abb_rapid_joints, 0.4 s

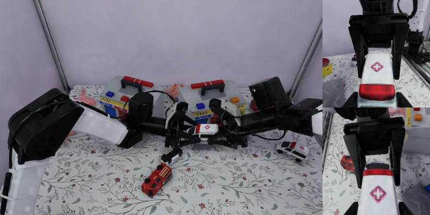R joints 33 84 57 -16 -34 -28, 274 -100 185, 20 80 -57, 97 -23 2, 44. L joints -42 122 69 45 57 11, 285 -54 174, -17 -98 -7, -98 18 -8, 45. Camera -173 39 657, 77 2 -64, 2 -100 -1
T_ROB_R: MoveAbsJ [33.3,84.4,56.9,-16.0,-33.7,-28.3], vmax, fine, tool0;
T_ROB_R: g_MoveTo 44.1;
T_ROB_L: MoveAbsJ [-42.2,121.8,68.7,45.0,56.8,10.8], vmax, fine, tool0;
T_ROB_L: g_MoveTo 44.5;

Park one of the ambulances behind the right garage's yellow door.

T_ROB_R: MoveAbsJ [32.9,84.6,57.1,-16.5,-34.4,-29.0], vmax, fine, tool0;
T_ROB_R: g_MoveTo 0.0;
T_ROB_L: g_MoveTo 74.7;
